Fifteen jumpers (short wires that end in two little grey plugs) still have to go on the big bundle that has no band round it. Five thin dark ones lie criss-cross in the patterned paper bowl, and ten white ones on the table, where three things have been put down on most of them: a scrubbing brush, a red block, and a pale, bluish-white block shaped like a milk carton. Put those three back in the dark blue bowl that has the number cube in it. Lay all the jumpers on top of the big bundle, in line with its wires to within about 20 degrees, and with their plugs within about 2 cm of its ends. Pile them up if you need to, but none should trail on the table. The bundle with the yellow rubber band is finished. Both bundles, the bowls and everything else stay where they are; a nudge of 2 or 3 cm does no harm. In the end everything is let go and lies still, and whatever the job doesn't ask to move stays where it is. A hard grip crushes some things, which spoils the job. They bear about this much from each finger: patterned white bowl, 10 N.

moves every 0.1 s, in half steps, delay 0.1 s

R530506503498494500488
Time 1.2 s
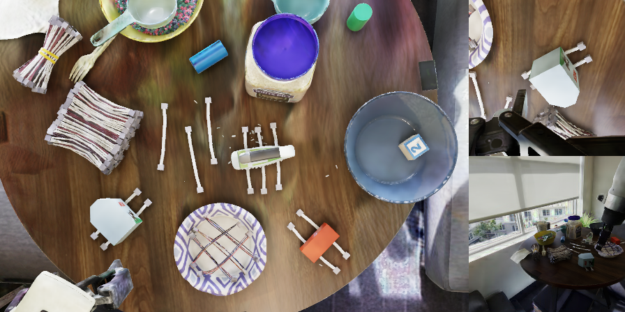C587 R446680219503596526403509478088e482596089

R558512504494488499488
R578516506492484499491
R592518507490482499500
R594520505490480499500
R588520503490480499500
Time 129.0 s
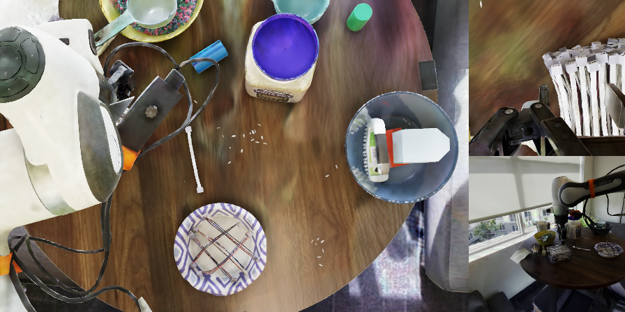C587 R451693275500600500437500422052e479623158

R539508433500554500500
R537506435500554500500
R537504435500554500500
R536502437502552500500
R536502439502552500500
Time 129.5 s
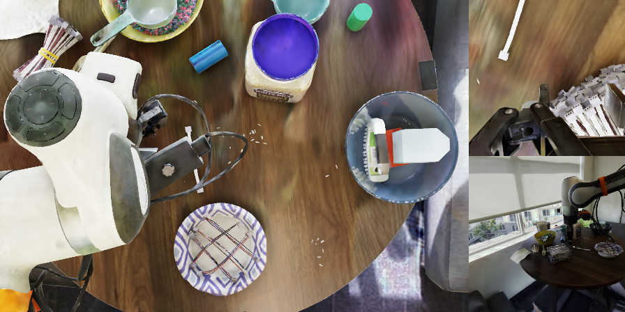C587 R459694265501600499414500449052e482613148

R534502439502552500500
R532502441502552502500
R532500441502552502500
R532500443502552500500
R532500445502552500500
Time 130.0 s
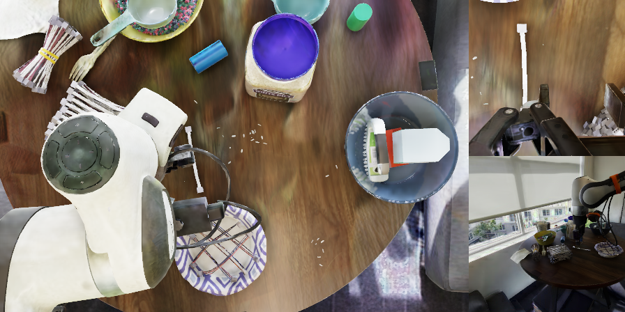C587 R467695255500600499402500481052e484606138

R529500447502552500500
R527500446502552500500
R527500448502552500500
R527498448502552500500
R529498451502552500500
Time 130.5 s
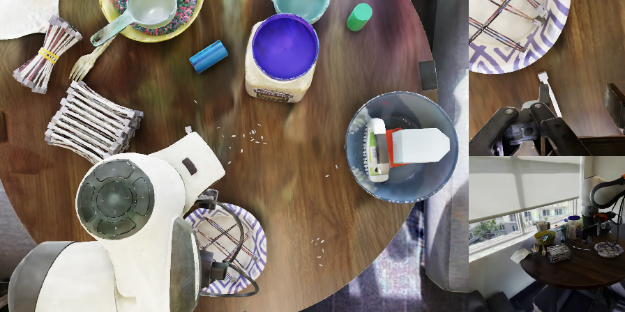C587 R474696246501600499401501513052e485602130

R529498451502552500500
R529498451502550500500
R529498453502550500500
R527496452502550500500
R527496454502552500500
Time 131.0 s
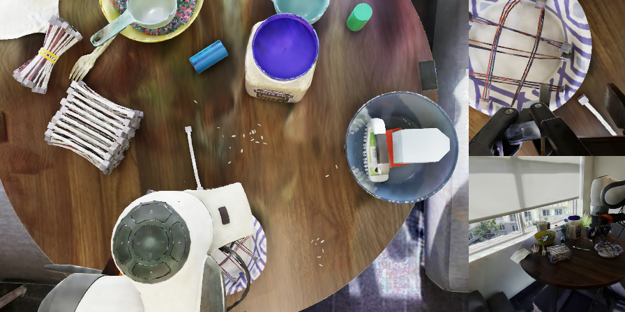C587 R482697235500600498413501550052e486599120

R526496456502550500500
R517496470502534498500
R512500475502520498500
R510504483502510498500
R510508485502506498500
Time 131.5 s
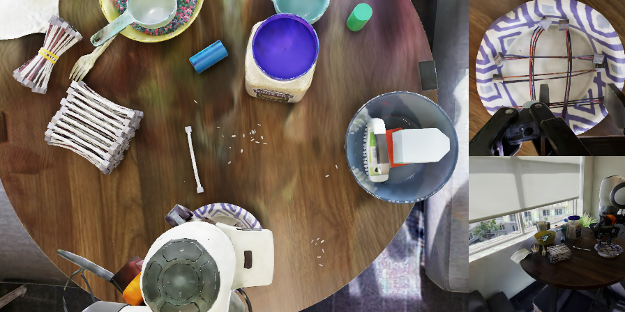C587 R487698227499600498429501570052e487597113

R509506489
R507504493502502498500
R505502494
R504500496502500498500
R504500496
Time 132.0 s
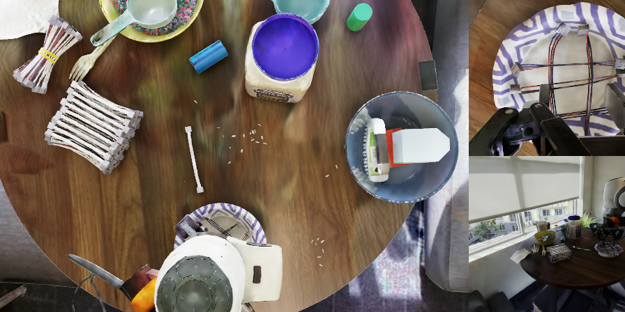C587 R490701223499600499432501573052e487596110

R504498498502500498500
R502494504
R497492508
R495490512
R495490512
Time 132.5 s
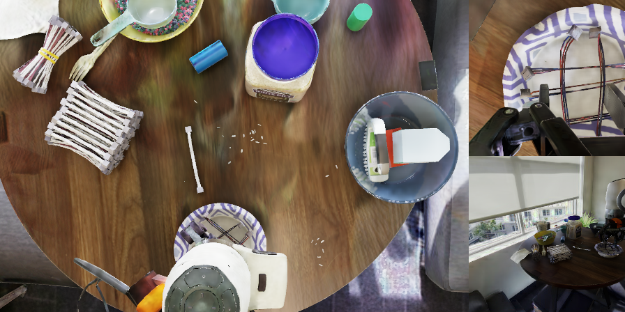C587 R491702221499600499433500574052e487596108

R495490514
R495492512
R495492512
R497494510
R501496508
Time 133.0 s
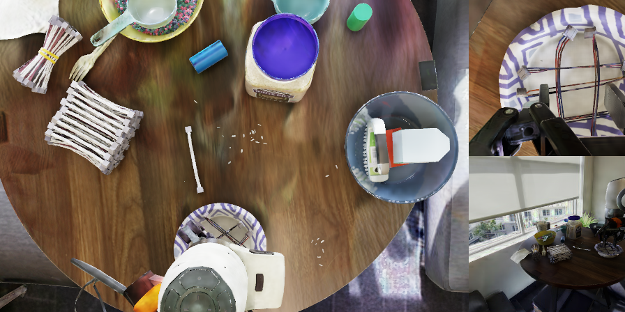C587 R490701222499600500432500574052e487596108

R504500504
R504502502
R504504500
R502504500
R502504500
hold
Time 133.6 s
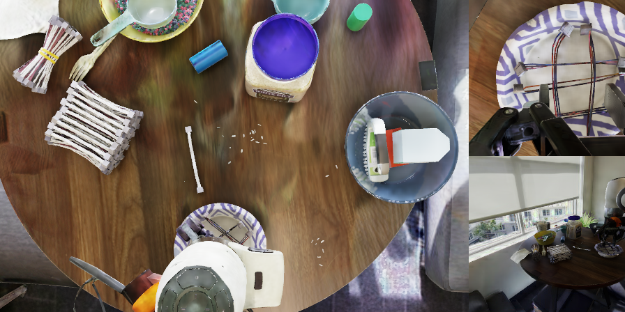C587 R490701223500600500432500574052e487596108

hold
hold
hold
hold
hold
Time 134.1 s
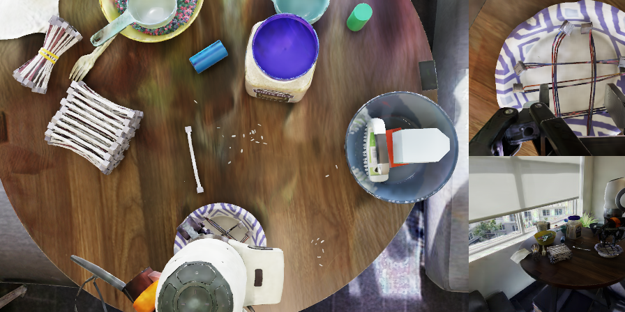C587 R490701223500600500432500573052e487596109

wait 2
R500508498500496500500
R500516498500494500500
R500518498500494500500
R498518500
R498518500
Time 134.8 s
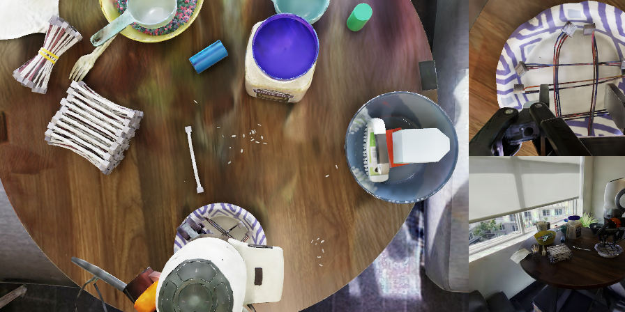C587 R490702223500600499431501572052e487596110

R500516500
R500516502
R500516502
R500516502504498500482
R500516502506498501482
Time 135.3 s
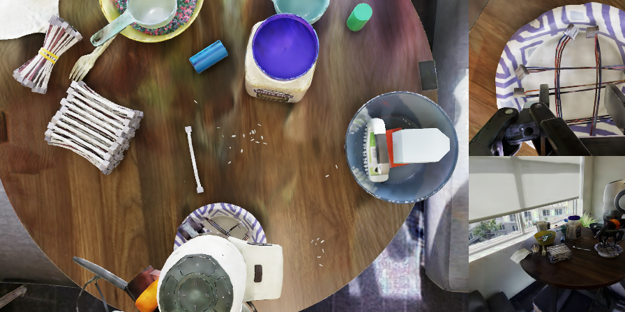C587 R490704222500600497431502572050e487597111

R500514504506498501460
R500512504506498501462
R500510504506498501466
R500508504506498501473
R500508504506498501483
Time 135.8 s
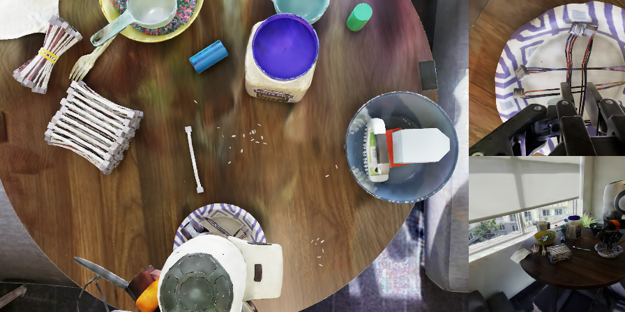C587 R490704223500600498430502572013e487597111

R500508502504500500491
R500506498502500500491
R500502498502500500491
hold
hold
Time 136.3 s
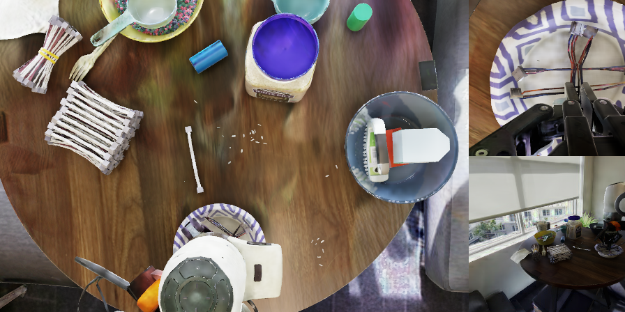C587 R490706223500600500430500571009e487597111

R500496496
R500496496
R500468496
R500442498
R500416496
R500400496
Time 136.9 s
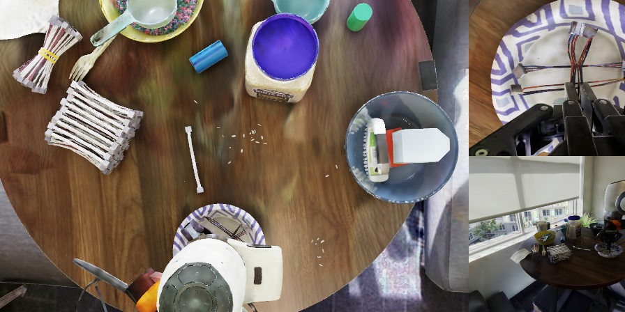C587 R490703223500600501430499571009e487596109

R498422496
R498450498
R498478498494500501491
R498494500494500501491
R498498500494500501491
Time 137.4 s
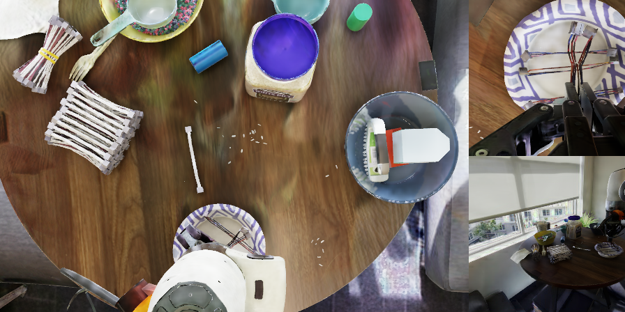C587 R491692223501600503430499571009e487596104

R498496502494500501491
R498496504
R497498506
R497500508
R497502506
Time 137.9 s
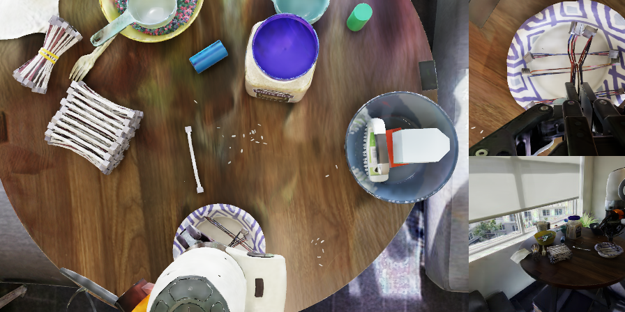C587 R491691222501600500430500571009e487596105

R498502502
hold
hold
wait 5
R485498513500484500491
R471498529500468500491
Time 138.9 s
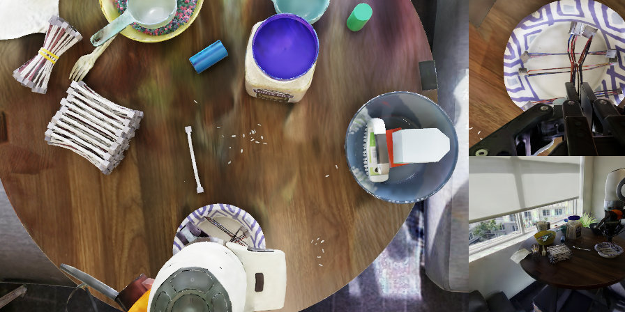C587 R490692223500600499429500571009e487596107

R455498544500454500491
R449502553500448500491
R446506559498444500491
R448506561498444500491
R448506563498444500491
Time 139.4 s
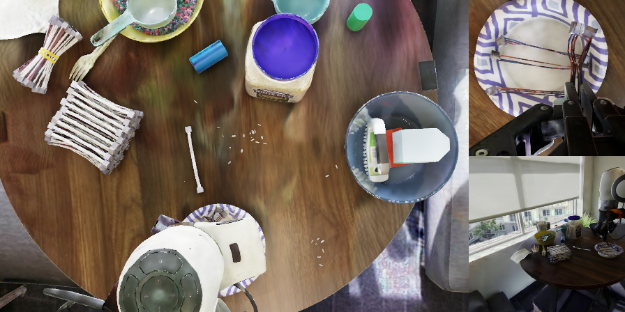C587 R483691229500600501412500548009e486597111

R448506563498444500491
R448506563498444500491
R448506563498442500491
R448506563498442500491
R448506563498442498491
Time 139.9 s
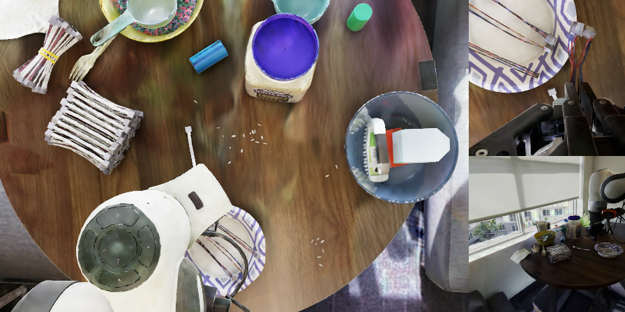C587 R474690238500600501401500513009e485599121

R449506565498444498491
R449506565498444498491
R451506566498444498491
R453506568498442496491
R453506568500442496491
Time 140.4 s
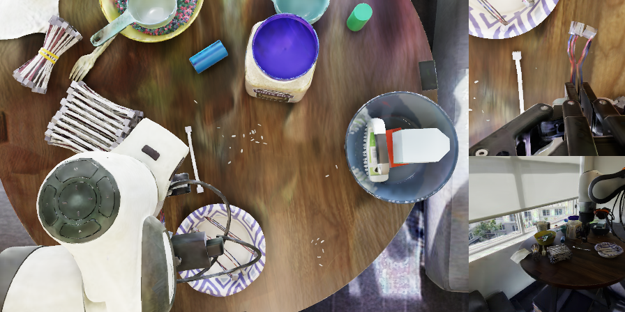C587 R465690248498600500403498477009e484603130

R453506568500442496491
R453506568500442496491
R455506568501444494491
R455506570501444494491
R453508572501444494491
